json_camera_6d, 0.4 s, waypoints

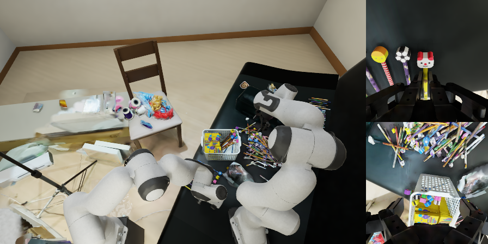R 457 16 1258, -22 56 80, 9 83 -56, 85. L 109 471 1316, -26 36 90, -58 68 -44, 7. Camera 1369, -3 -56 -83
{"right": {"position": [0.457, 0.016, 1.258], "rotation": [0.972, 0.048, 0.229, 0.090, 0.827, -0.555], "gripper": 0.085}, "left": {"position": [0.109, 0.471, 1.316], "rotation": [0.769, 0.638, -0.033, -0.585, 0.682, -0.439], "gripper": 0.007}}

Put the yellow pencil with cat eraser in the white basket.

{"right": {"position": [0.457, 0.016, 1.258], "rotation": [0.972, 0.048, 0.228, 0.090, 0.827, -0.555], "gripper": 0.085}, "left": {"position": [0.105, 0.357, 1.220], "rotation": [0.858, 0.432, -0.278, -0.514, 0.735, -0.443], "gripper": 0.000}}
